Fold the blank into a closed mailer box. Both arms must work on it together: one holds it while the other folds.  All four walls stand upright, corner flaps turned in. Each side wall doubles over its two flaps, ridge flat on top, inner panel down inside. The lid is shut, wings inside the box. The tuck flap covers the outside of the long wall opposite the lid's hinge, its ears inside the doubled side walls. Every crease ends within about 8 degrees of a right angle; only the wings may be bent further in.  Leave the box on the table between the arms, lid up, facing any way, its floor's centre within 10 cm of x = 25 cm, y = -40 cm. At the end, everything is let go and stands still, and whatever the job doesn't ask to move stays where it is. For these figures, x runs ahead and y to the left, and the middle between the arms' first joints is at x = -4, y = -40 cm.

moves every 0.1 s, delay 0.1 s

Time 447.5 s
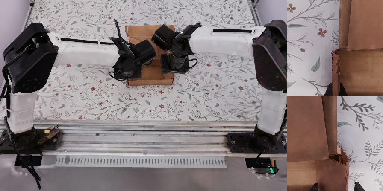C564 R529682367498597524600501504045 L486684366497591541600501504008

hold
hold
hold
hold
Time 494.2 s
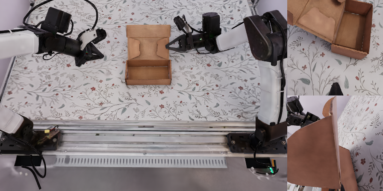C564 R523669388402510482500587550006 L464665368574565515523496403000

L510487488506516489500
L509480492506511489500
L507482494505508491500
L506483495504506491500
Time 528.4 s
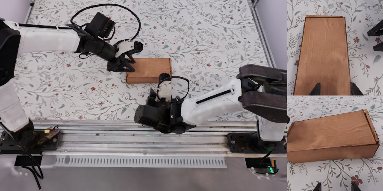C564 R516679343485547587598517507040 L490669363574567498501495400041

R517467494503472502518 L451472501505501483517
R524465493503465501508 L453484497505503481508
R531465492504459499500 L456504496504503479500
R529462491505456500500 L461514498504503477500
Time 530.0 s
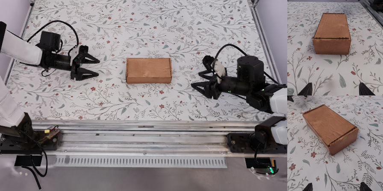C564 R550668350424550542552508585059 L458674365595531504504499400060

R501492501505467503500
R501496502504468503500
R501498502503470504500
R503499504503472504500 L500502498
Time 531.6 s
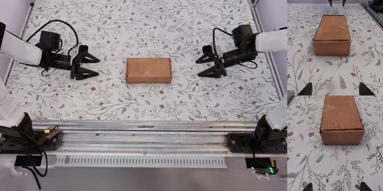C564 R554674366415552497497500600059 L458674365595531504504499400060

R497493500499500505500
R498497500
hold
hold
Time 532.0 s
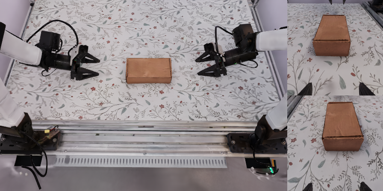C564 R553671366412548496496501600059 L458674364595531504504499400060

R501503499
R501503499
R501503499
R501503499
R501503499
R501503499
R501503499
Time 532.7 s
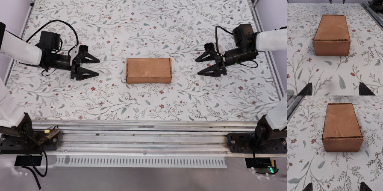C564 R553671366412547496496501600059 L458674364595531504504499400060

R500502499
hold
hold
hold
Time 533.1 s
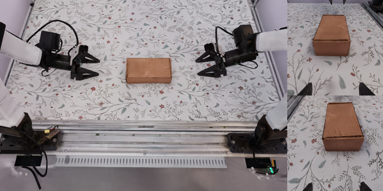C564 R554672366412547496497502600059 L458674364595531504504499400060

hold
hold
hold
hold
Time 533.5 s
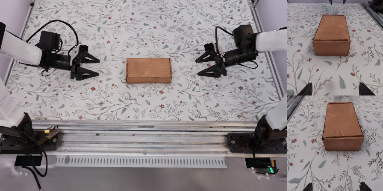C564 R554672366412547496497502600059 L458674364595531504504499400060

hold
hold
hold
hold
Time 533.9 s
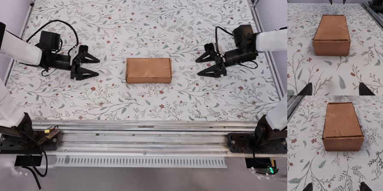C564 R554672366412547496497502600059 L458674364595531504504499400060

hold
hold
hold
hold
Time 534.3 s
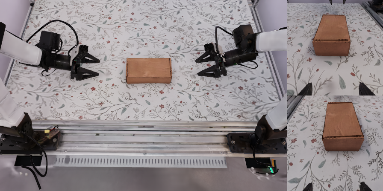C564 R554672366412547496497502600059 L458674364595531504504499400060

done
